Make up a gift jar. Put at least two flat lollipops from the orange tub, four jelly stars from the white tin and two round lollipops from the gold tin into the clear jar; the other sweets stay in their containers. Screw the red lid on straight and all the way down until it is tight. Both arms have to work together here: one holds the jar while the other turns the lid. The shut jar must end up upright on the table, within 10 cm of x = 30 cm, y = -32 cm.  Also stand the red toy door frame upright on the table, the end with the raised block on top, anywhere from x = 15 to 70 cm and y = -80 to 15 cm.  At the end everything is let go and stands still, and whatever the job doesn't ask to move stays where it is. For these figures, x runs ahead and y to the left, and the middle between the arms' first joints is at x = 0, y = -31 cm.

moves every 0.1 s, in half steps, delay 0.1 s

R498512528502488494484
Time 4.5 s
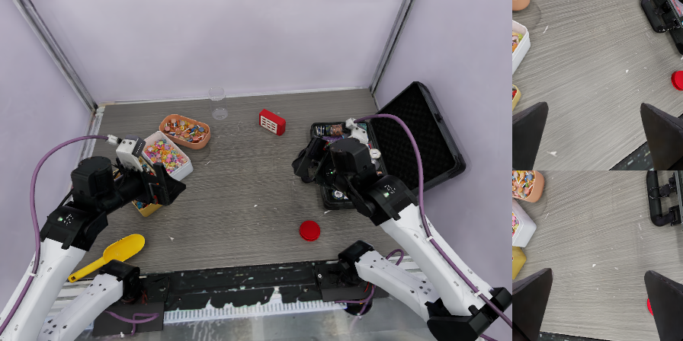C556 R523661365474555579588547496091 L437659354553545572585466459091

R493524558503478488485
R488542603508460481488
R475548636512442475500
R463546656518426473500
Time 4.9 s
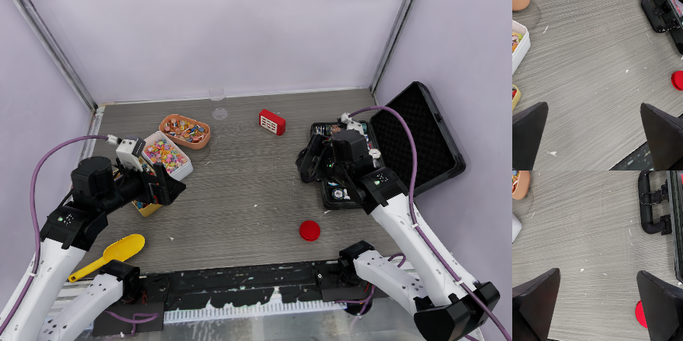C556 R524668373474560575591541499076 L437659354553545572585466459091

R459534661526418474500
R456518665532414475500
R456490675544414479500
R459486683546414480500
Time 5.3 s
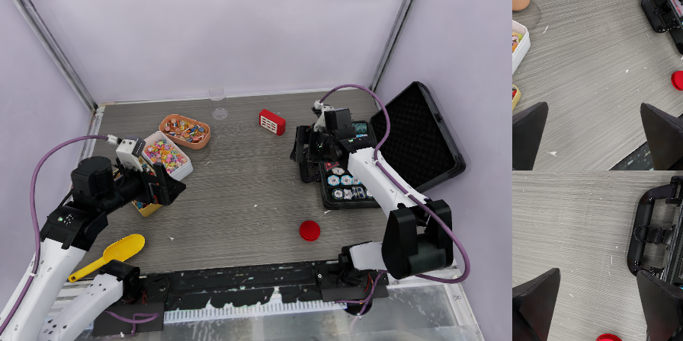C556 R522685393461570560592528527076 L437659354553545572585466459091

R463500678540416477500
R471510662534422475500
R474514648530426476500
R479512613524438480500
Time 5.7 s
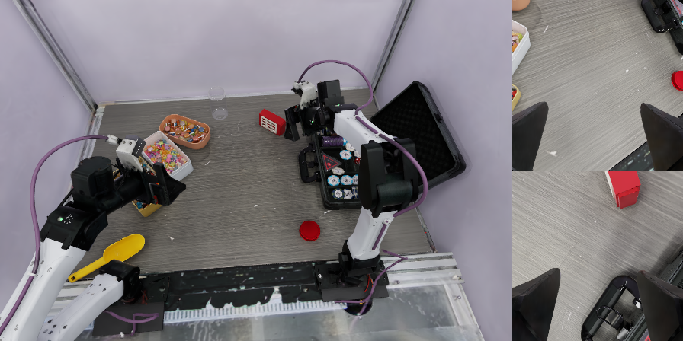C556 R517690420448568552578513561076 L437659354553545572585466459091

R481510587517448483500
R478502554511464489500
R471490538506474495500
R474484518504484498500
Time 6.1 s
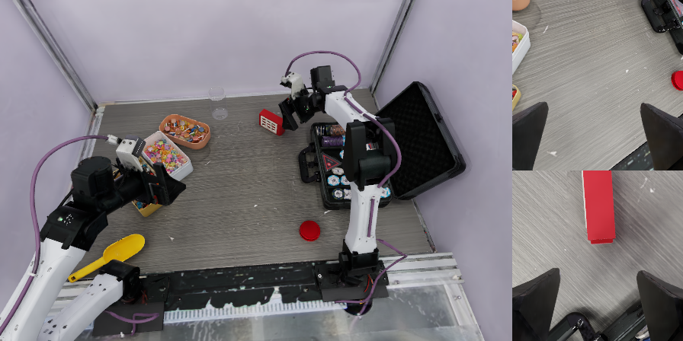C556 R515695435444570545564501577076 L437659354553545572585466459091

R481482509504490502500
R482484499502492504500
R482484499502492504500
R484484499502492504500
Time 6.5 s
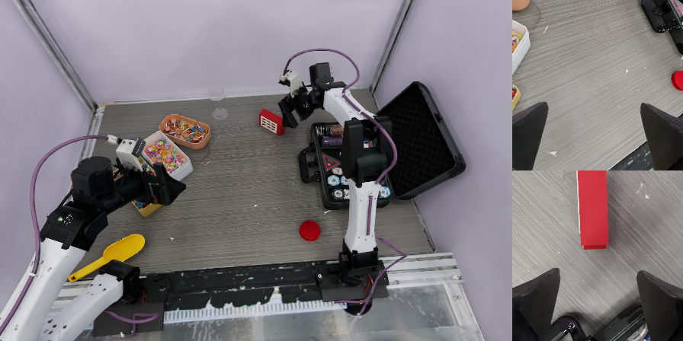C556 R515695437444571544562500579076 L437659354553545572585466459091

R482482499502492504500
R484484501504494504500
R488488501
R494496502
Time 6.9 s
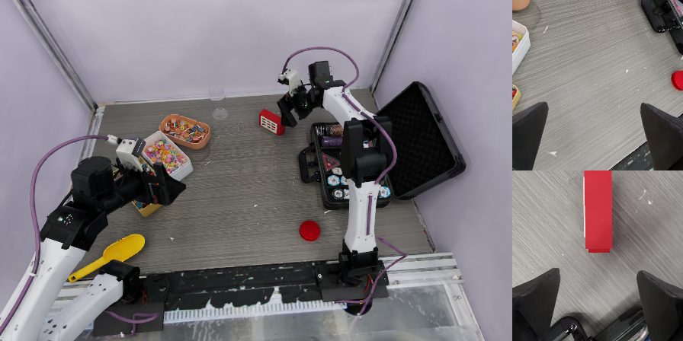C556 R513693436442570543560500580076 L437659354553545572585466459091

R500498502
R502498504
R502498504
R504498504
R502498504
R502500502
R502500502
R502500502
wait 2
R498522506500500500482
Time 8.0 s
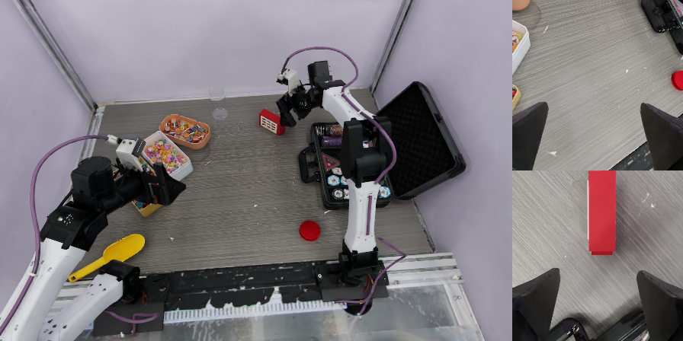C556 R513693436442569542559500581076 L437659354553545572585466459091

R493546511500500500482
R489562513500500500487
R485576509
R484574503
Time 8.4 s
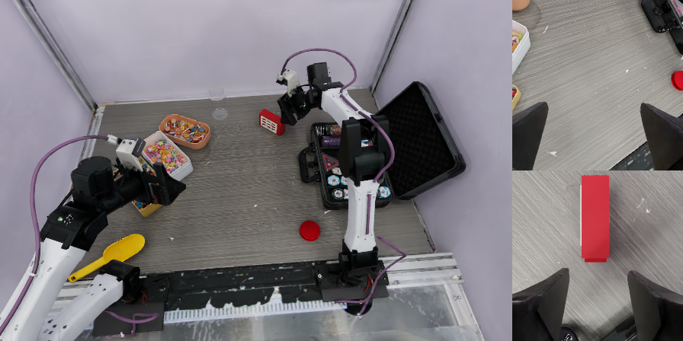C556 R512696439441568544559499581058 L437659354553545572585466459091

R480564502
R482552505
R484548505
R490540499494502500500
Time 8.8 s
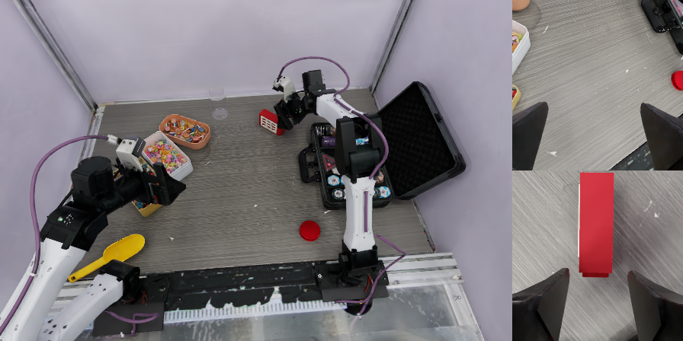C556 R509703441440567543557498582058 L437659354553545572585466459091

R494532496494504498500
R498522494494504498500
R498514494494504498500
R498514494494504498500
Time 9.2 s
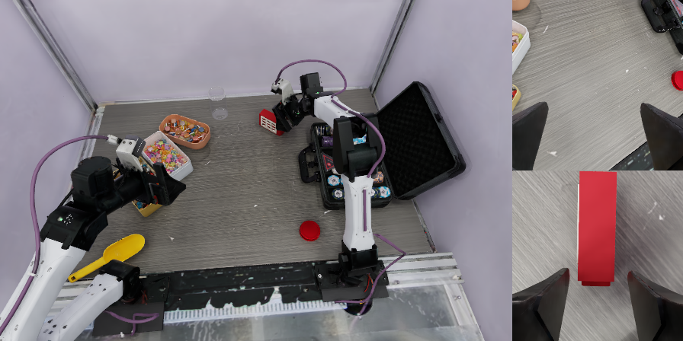C556 R508706441440568543557499582058 L437659354553545572585466459091

R500514494494504498500
R500514494494504498500
R502512494
R502508494
R502506494
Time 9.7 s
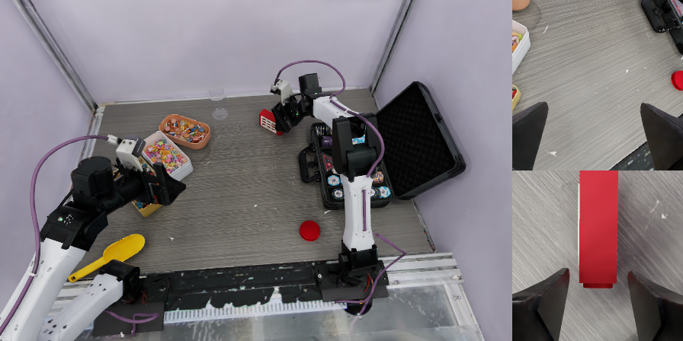C556 R508707441441569543558499581058 L437659354553545572585466459091

R502504494
R500504494
R500504494
R500504494
R500504496
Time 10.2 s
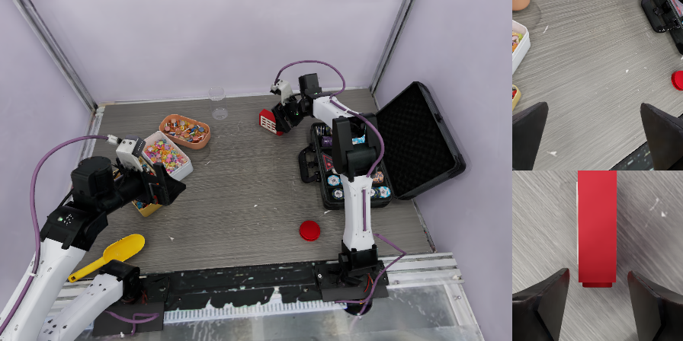C556 R508707441442569543559499581058 L437659354553545572585466459091

R500504496
R500502496
hold
hold
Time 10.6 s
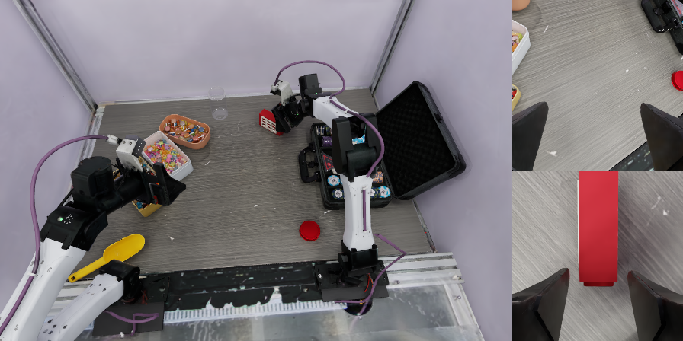C556 R508708440442569542559500581058 L437659354553545572585466459091

hold
hold
hold
R500498502502500502460
R500498502502500502460
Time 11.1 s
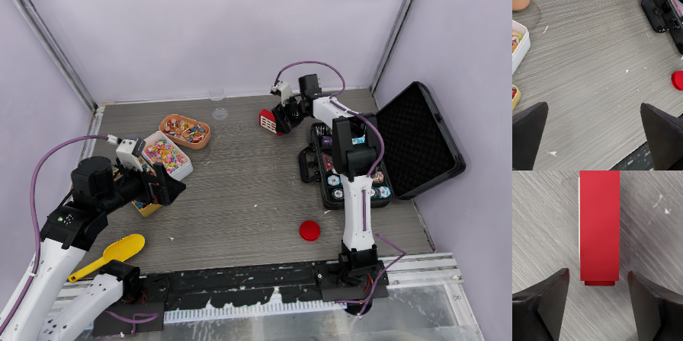C556 R509708440442570542559500581054 L437659354553545572585466459091

R498498502502498502460
R500494504502500500469
R500494504502500500469
R500494504502500500469
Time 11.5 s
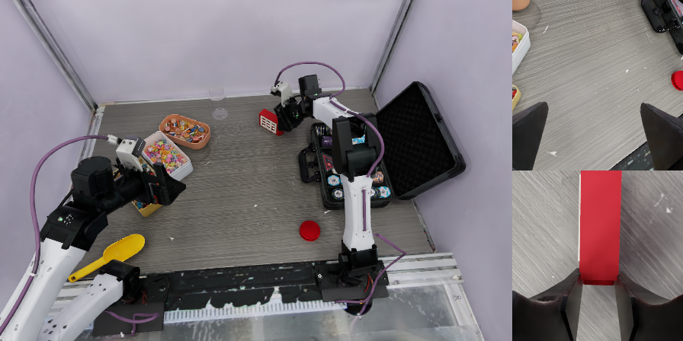C556 R509709440442570542559500581032 L437659354553545572585466459091

R500474502503492488490
R502456502504484476490
R506438502508476456490
R512430505511470441490
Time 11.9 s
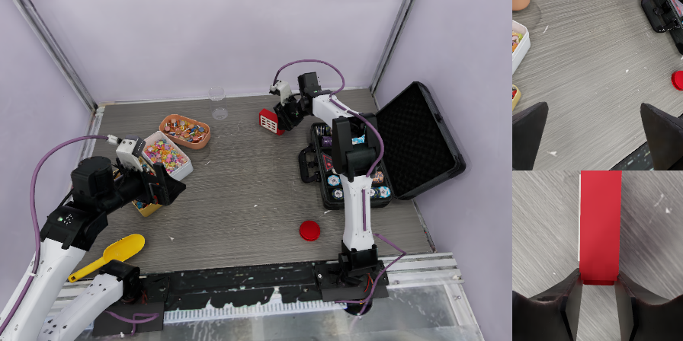C556 R508705440444572541556497583032 L437659354553545572585466459091

R524446496510466425490
R537466485507464412490
R552488478504462406490
R560498477504460402490
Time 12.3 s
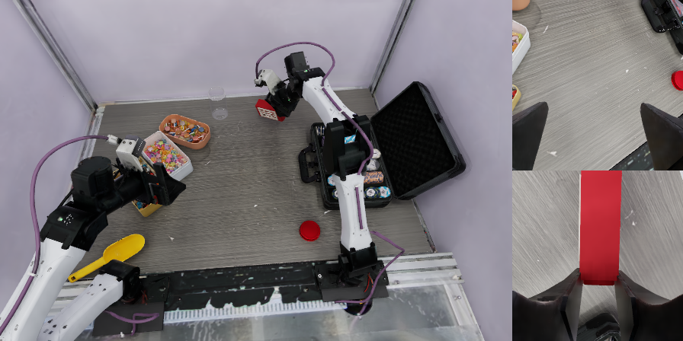C556 R507694443456580541541477588032 L437659354553545572585466459091

R562500477502456400490
R560496481502454400490
R555490486502452402490
R551486488500450402490
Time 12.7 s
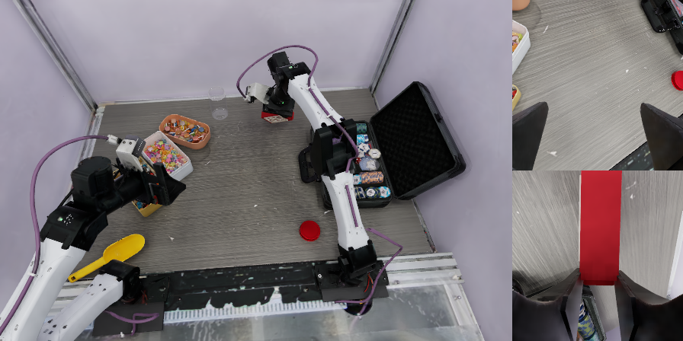C556 R512694441485591538510463592032 L437659354553545572585466459091

R547486490498450402490
R545488494496450403490
R539494495494450403490
R534496497494450403490
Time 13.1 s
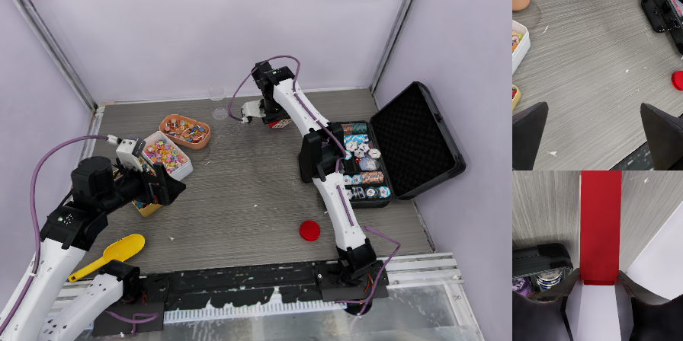C556 R516694440516591538467469589032 L437659354553545572585466459091

R530500498493456409490
R528506498493460415490
R523494508497468434490
R523496508498476446490
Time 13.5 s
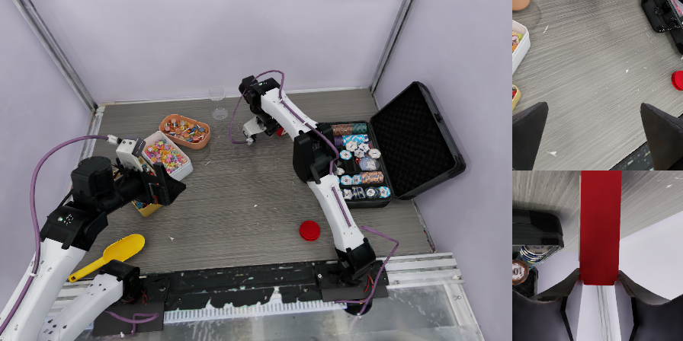C556 R518696438539583540440489579032 L437659354553545572585466459091

R521490508499486464490
R522488506500492474490
R520486506501496482490
R520486504501498484490
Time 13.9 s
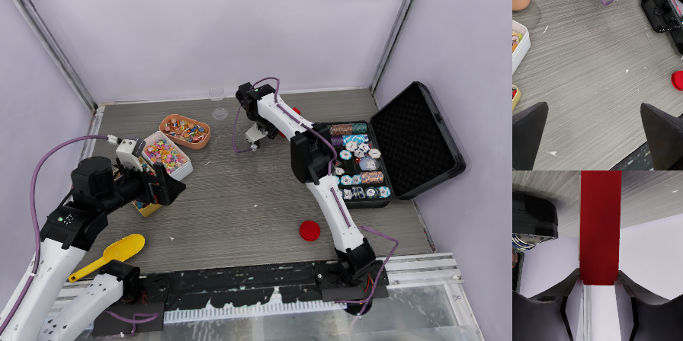C556 R518697439546578543433498574032 L437659354553545572585466459091

R518486503503500484490
R518484501503500486490
R516486501503500486490
R514490499501500490490
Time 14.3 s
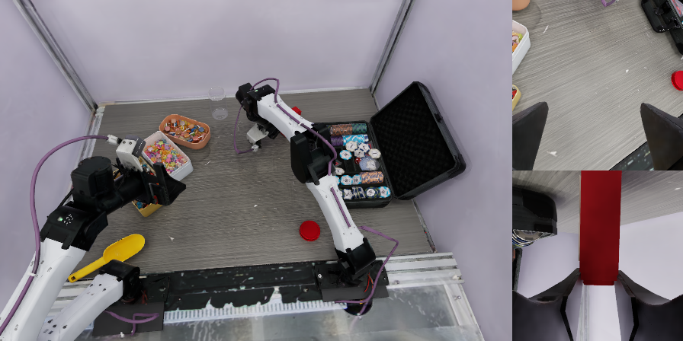C556 R519696440547576544432500574032 L437659354553545572585466459091

R508490501
R506492498
R502496498
hold
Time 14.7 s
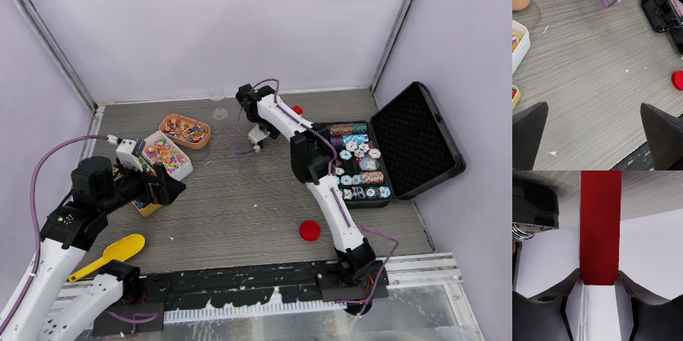C556 R520695440551574545432502573032 L437659354553545572585466459091

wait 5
R502510500
R506522502
R506528502
R500524506
R496518506502500506490
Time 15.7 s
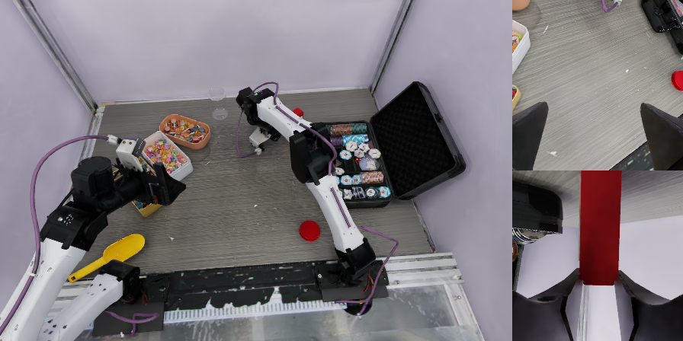C556 R521698439553573544432505573032 L437659354553545572585466459091

R494518503499500508490
R494516503497500508490
R494516503497500508490
R494516502497500508539
R494516502497500508539
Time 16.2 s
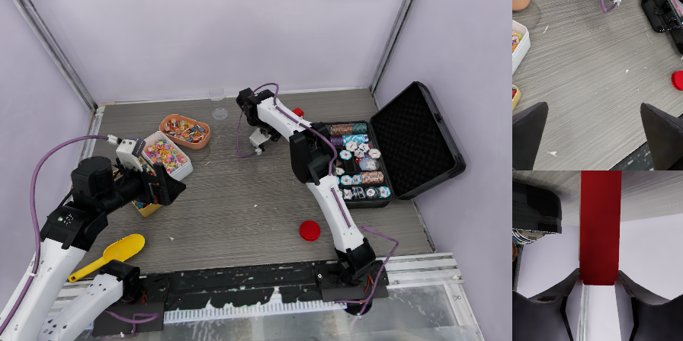C556 R521698439553572545432504573032 L437659354553545572585466459091

R494516503497500508537
R498512504500500504505
R500508504
R502506502
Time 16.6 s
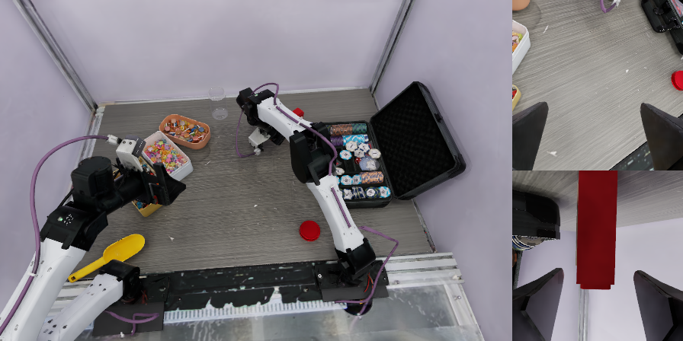C556 R520699439550574544432502573070 L437659354553545572585466459091

R502506500
R491480489
R480452480500500500500
R461444481508510521522
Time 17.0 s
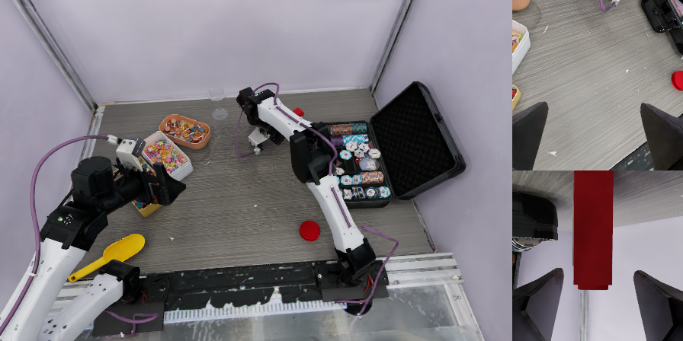C556 R520699440550574545432501573070 L437659354553545572585466459091

R449442486517522541522
R437458489525530562516
R433476490528536577500
R432490492529538585500
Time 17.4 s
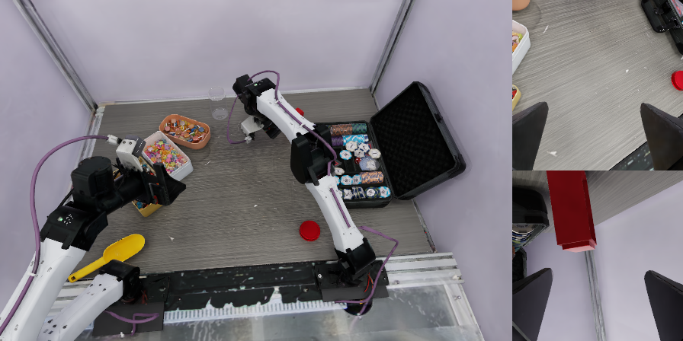C556 R515690440540578548441482578091 L437659354553545572585466459091

R428476502535542593500
R423456510540542602500
R416438521543542608500
R414442525541540612500
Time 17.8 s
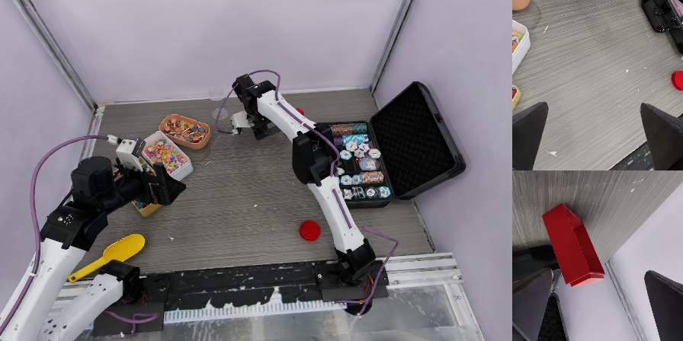C556 R508696439524584549463461584091 L437659354553545572585466459091

R407452531537538611500
R407466533531536613500
R409472537527534615500
R407476539523530616500
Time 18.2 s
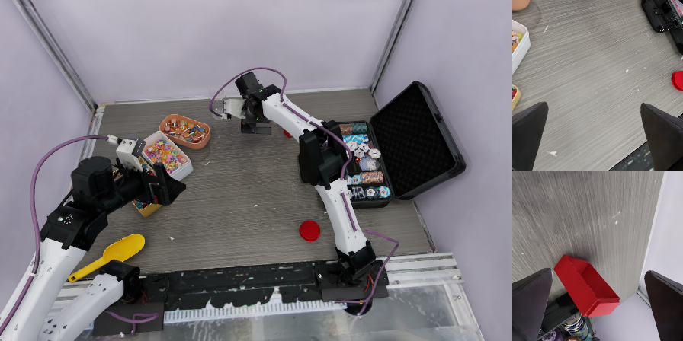C556 R497696439496582558500442582091 L437659354553545572585466459091

R402468542520526618500
R396450544520518622500
R390432545518512624500
R388416543518506626500
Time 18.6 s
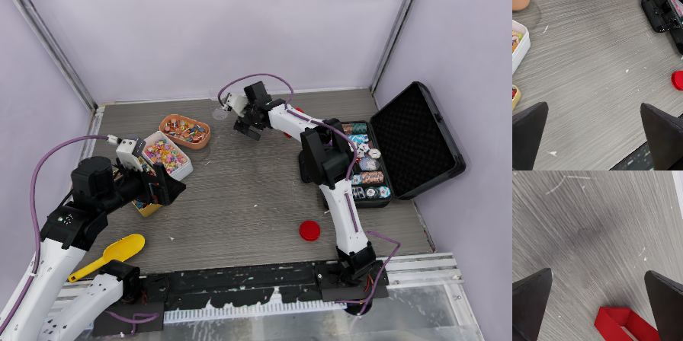C556 R488706442472573562538450577091 L437659354553545572585466459091

R386402545516500626500
R390404539515494618500
R399416532511490607500
R416440521509488585500
